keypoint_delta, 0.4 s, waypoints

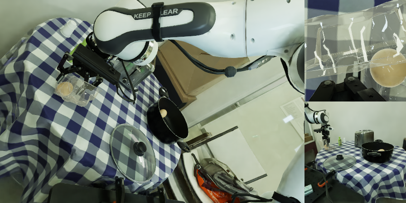R 86 455 500, 3 99 -17, -100 2 -3, 64. Camera 508, 48 45 75, 68 -73 0

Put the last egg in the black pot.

R496507502494501499503500500
